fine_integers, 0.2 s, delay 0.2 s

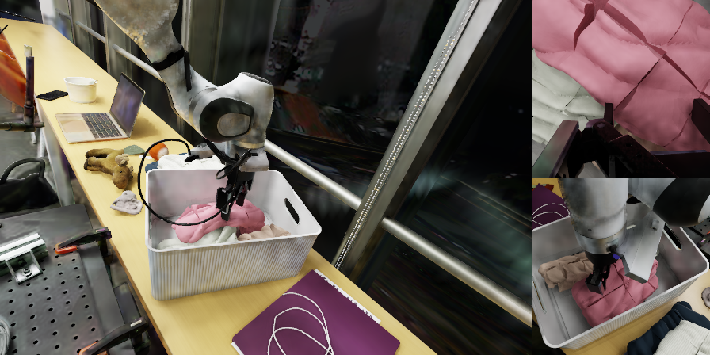R 633 42 106, 1 0 -100, 87 48 0, 72. Camera 292 -411 548, 60 63 -49, 78 -58 21
63335,4216,10593,15909,27009,22,7195

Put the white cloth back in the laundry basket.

62733,4250,17519,15696,27182,-25,7236
